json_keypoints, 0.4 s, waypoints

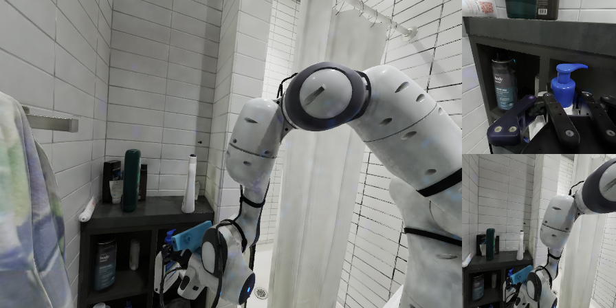R 578 363 197, 94 32 -13, 33 -95 3, 30. Camera -23 520 583, 84 -54 -7, -53 -84 10
{"arm": {"points": [465.4, 324.8, 212.1, 569.9, 386.9, 196.1, 586.3, 339.2, 197.6]}}

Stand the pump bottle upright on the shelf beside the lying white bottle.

{"arm": {"points": [506.3, 306.7, 195.8, 610.0, 364.2, 174.8, 618.2, 345.9, 174.8]}}
